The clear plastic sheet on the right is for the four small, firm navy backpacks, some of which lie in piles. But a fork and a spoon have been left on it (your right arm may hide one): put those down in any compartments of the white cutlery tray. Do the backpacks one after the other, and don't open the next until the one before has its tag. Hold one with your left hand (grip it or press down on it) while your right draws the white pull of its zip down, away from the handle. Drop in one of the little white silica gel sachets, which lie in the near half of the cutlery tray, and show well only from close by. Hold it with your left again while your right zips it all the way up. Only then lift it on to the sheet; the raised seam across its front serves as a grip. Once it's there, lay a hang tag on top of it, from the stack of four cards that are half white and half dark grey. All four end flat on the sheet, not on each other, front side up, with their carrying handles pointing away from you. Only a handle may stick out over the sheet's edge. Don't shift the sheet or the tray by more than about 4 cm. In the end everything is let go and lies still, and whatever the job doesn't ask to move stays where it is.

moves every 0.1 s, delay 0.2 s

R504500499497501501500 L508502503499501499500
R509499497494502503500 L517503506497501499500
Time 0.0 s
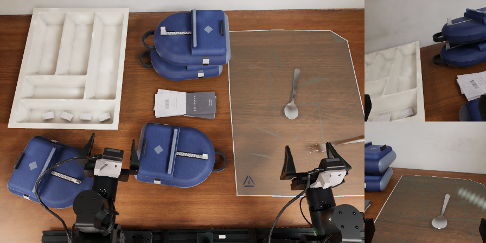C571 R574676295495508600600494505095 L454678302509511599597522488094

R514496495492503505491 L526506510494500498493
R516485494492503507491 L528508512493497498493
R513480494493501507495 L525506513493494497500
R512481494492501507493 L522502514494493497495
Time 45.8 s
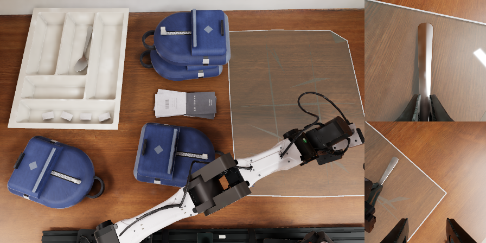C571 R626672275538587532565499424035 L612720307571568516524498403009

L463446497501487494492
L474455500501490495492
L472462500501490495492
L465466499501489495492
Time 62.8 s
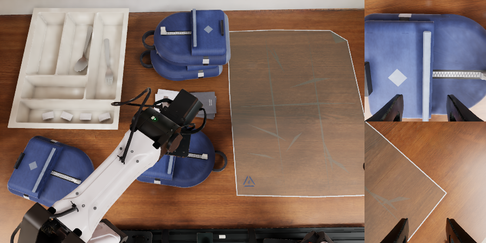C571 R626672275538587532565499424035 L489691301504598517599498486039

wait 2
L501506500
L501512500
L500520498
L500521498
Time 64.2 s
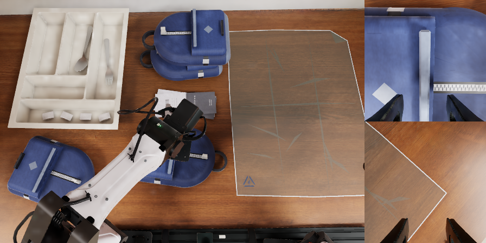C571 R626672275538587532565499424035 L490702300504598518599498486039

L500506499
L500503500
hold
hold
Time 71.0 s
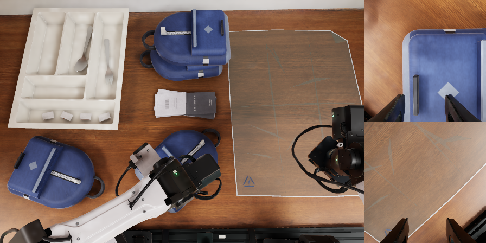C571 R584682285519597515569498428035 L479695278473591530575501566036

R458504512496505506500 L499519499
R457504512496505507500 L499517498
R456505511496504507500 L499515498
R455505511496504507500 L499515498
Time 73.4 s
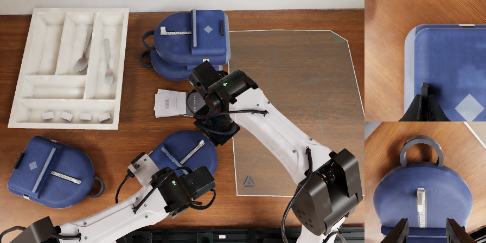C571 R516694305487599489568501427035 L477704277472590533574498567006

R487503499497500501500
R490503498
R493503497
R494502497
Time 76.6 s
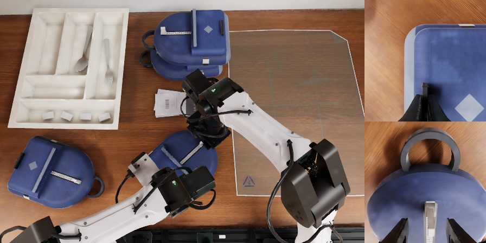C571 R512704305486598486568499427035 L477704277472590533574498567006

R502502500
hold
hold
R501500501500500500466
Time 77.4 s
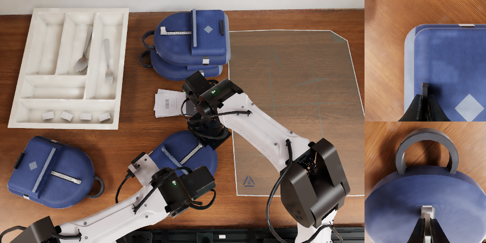C571 R512706304486598485568499427006 L477704277472590533574499567006

R501500499500500500495
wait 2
R495500494499500502495
R490500489497500503495
R483501483495500505495
R475501475492500508495
R467501468490500510495
R460501461488500512495
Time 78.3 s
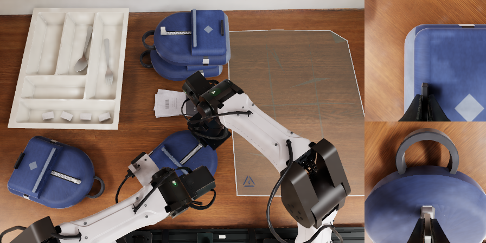C571 R512706304486598486568499427006 L477704277472590533574499567006

R455502456485500514495
R453502455484500515495
R458502459484500515495
R459502460483500515495
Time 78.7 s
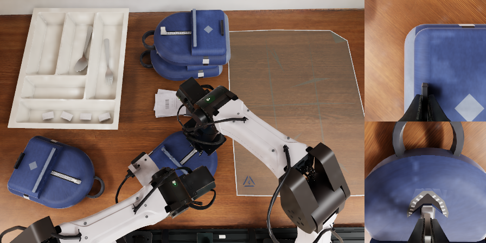C571 R508706300484598485568500427006 L477704277472590533574499567006

R461502462483500515495
R462502462484500514495
R463502464484499514495
R468502468486499512495
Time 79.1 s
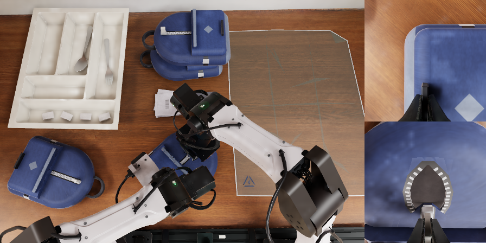C571 R503706296478596481568501427006 L477704277472590533574499567006

R471502471486499511495
R471503471487499510495
R470503471487499510495
R469503470487499510495
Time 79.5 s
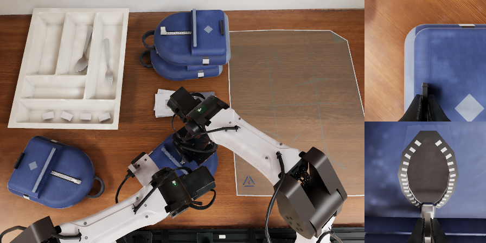C571 R500706293474594478568501427006 L477704277472590533574499567006

R468503468487499511495
R469503469487499510495
R470503469487499510495
R471503470487499509495 L502500501
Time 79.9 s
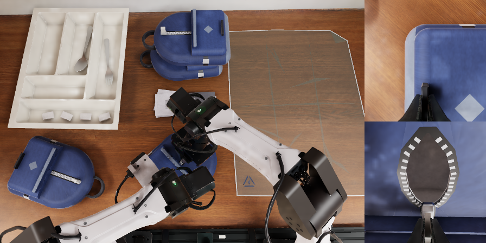C571 R499706292473593477568502426006 L476704276471590532574500567006

R471503470487499509495 L502500501
R471503470487499509495 L502500501
R471503470487499509495 L502500502
R471503470487499509495 L502500502
R471503470487499509495 L502500501
R479502478490499507495 L501500501
R486502485493499504495 L500500500500500500496
R493501492497500502495 L500500500500500500528
R499500500500500500495 L500500500500500500528
R499500499500500500527 L500489501501500500517
R498500499500499501527 L499479502
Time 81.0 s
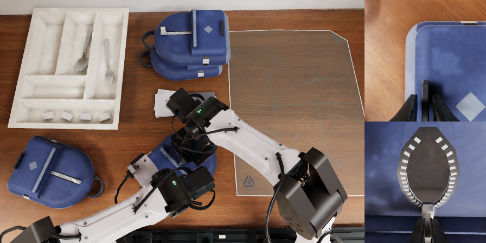C571 R499706292473593477567502426006 L476705276472591531574500567023

R499495500501500499518 L494469509502499499500
R499490501502500497500 L488465516502498496500
R499487502503500497500 L485468518502499496500
R500478506507499495500 L477479521500500497500
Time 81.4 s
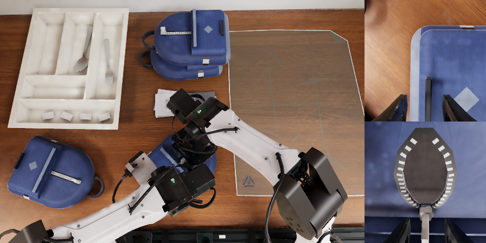C571 R499706292473593476567501426032 L475699276471591529573501569032

R501469509510499493500 L471490524499500497500
R503463511512500491500 L466495527498501497500
R500468512511500494500 L475497520499504499500
R511475512510501497500 L474499518497505499500
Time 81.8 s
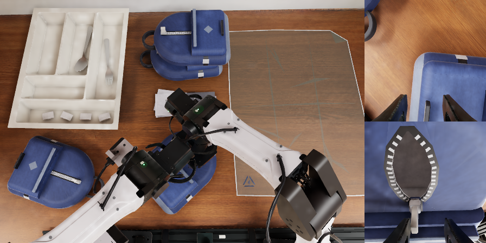C571 R501702290481595476568495427032 L467692283475593526567497574032

R524481510508501499500 L472499521497504498500
R535482507506501500500 L466499525497502497500
R531483508506500501500 L476498519498504498500
R531486508506499501500 L477498520497505498500
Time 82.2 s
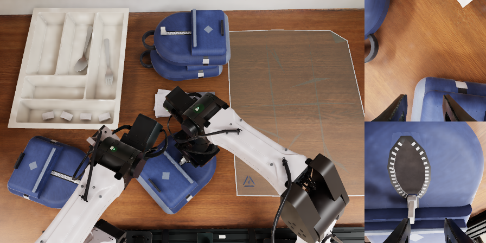C571 R505699291486597480568495427032 L458693290478595523564496577032

R534488505505498501500 L474498523497503498500
R540488505505499501500 L467498528497501497500
R530487507505498501500 L476498521498503498500
R529487507505498501500 L476499521498503498500
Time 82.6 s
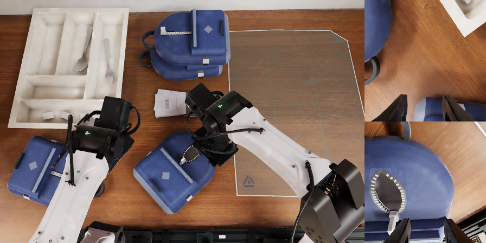C571 R517698292486597480567494426032 L449692297482596520562496578032

R533489505505497501500 L473499524498502497500
R540490505505498500500 L466499529498500497500
R530488505505498501500 L475499521
R529489505505497500500 L475501521498501498500
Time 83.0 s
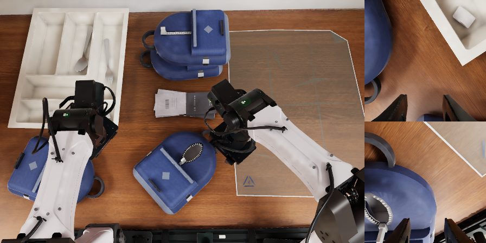C571 R527697293486597481567495426032 L440693304485598516560496580032

R533490503504497500500 L472502524498500497500
R540490502504498500500 L465504527497498497500
R530489502504498500500 L474504518497499498500
R522490502504497499500 L475505518497499497500
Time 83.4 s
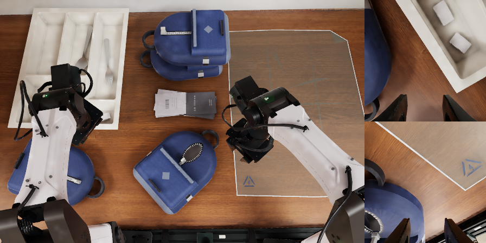C571 R537697294485597482567497425032 L431693312489598513558495582032

R517491502504497499500 L472506520497499497500
R519492501503498499500 L465509524496498497500
R516491501504498499500 L474508516496499498500
R510490501504498499500 L476509516497499498500
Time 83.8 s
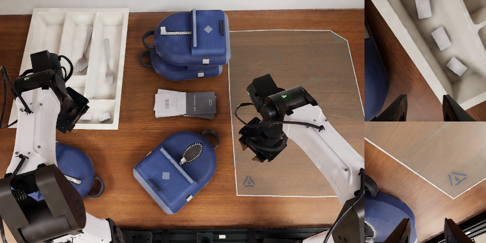C571 R544697294484597482567497426032 L422695320493599510555495584032

R506491501504498499500 L476508516498498498500
R505491501503499499500 L474509516497498498500
R505491501503500499500 L477510512497498498500
R505491501503500499500 L482508510497499499500
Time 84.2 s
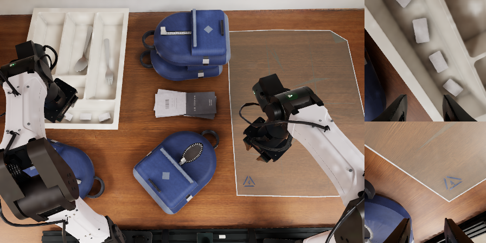C571 R546697294485597483568498427032 L414698326496600507552496585032

R504492502503500499500 L486506506
R502495502 L488506505498499499500
R501497502 L489506504
R500498502 L488506504
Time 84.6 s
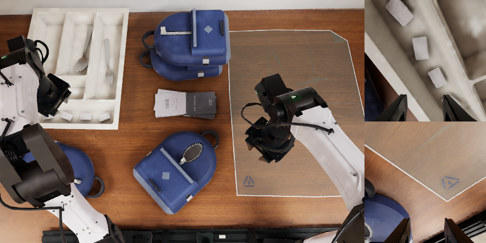C571 R547695294486598484568498427032 L409700330497600505551497586032

R499498502 L489506503
R499498503 L489506502498499500500
R499498502 L489507502
R499498502 L490506501
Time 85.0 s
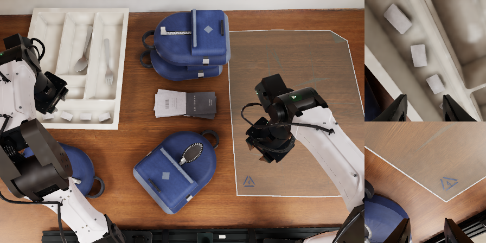C571 R547695294486598484568498427032 L407701332498600505550497587032

R499498502 L492505499
R499498502 L494504498
R499498502 L495503498
L495503498
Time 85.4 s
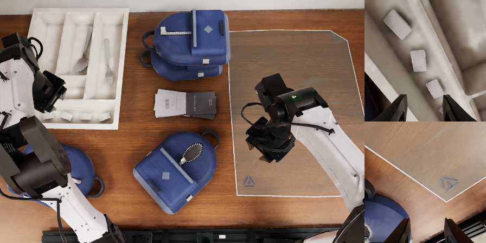C571 R547695294486598485568498427032 L406702333498600504549497587032

L495503498
L495503498
L497502499
hold
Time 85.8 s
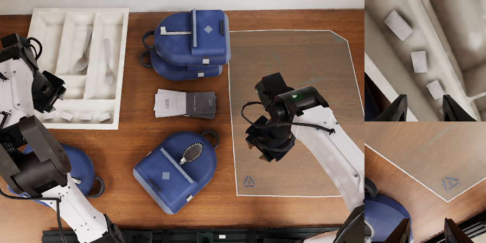C571 R547694295486598485568499427032 L405702332498600504549497587032

hold
hold
L499501499499497500500
L499502499499495500500
L498505499500488500500
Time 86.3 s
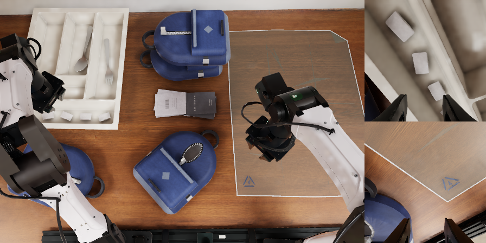C571 R547694295486598485568499427032 L405702332499600503549498587032

L498507498500482501500
L498511496499477501500
L498515494499475501500
L499528492498478501500
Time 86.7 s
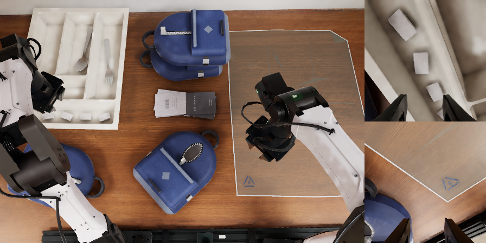C571 R547694295486598485568499427032 L405703332498600504541497591032

L499536490497482500500
L500537489496486500500
L500533488496490500500
L501528489496494500500
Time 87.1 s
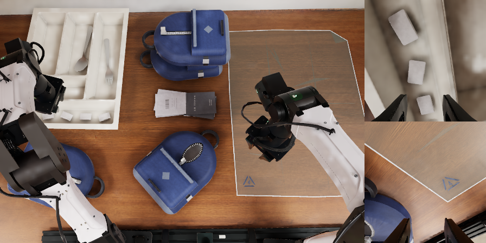C571 R547694295486598485568499427032 L404709333497600506524495597032

L501523490496496501500
L500521491496497501500
L501519490496497501500
L501517490497497501500
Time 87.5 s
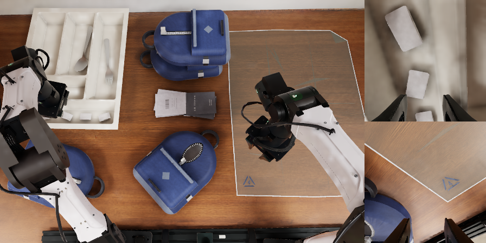C571 R547694295486598485568499427032 L404716333497600505520496598032

L501516490497497501500
L501516490497498501500
L501517491496498500500
L501516491496498500500
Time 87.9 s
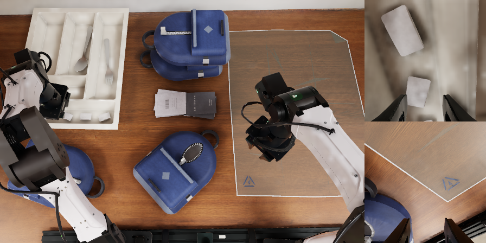C571 R547694295486598485568499427032 L404718333497600505519496598032

L502514492497498500500
L502510493
L502510493
L502509493
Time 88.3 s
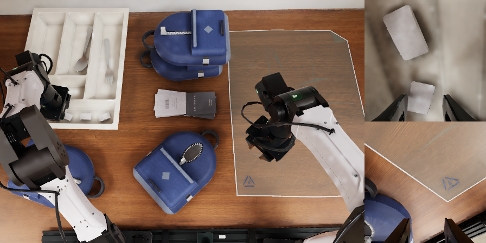C571 R547694295486598485568499427032 L404720332497600503519497598032

L503509493
L503507494
L502505495
L502503496
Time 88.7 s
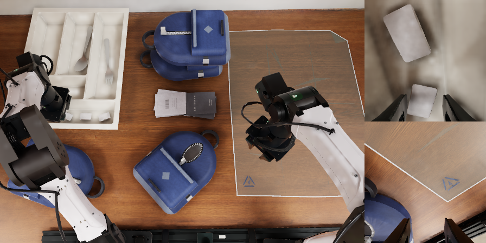C571 R547694295486598485568499427032 L404722331496600503518497598032

L501503497
L501503497
L501503497499499500479
L501503497499499500479
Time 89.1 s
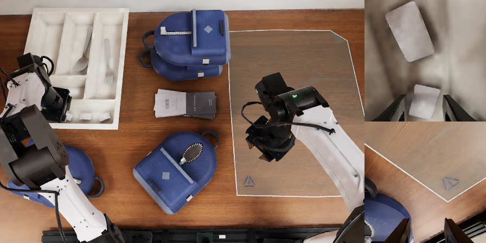C571 R547694295486598485568499427032 L404722331497600503517498598032

L501502498499500500490
L501501498499500500491
L501501498499500500492
L501501498499500500492
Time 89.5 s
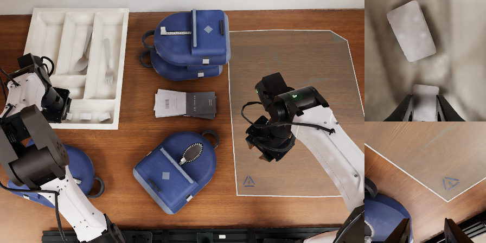C571 R547694295486598485568499427032 L404722331497600503517498599020

L501501498
L501501498
L501492498
L500482499
L500459501
L498436505502501501490
L504430513507510503490
L513432514511518504490
L521440510511525504490
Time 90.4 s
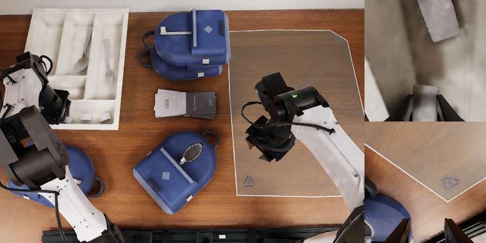C571 R547694295486598485568499427032 L406716326501600493517507598020

L528447507509529503490
L533458501507530502490
L535467495505530501490
L538474493505530500490
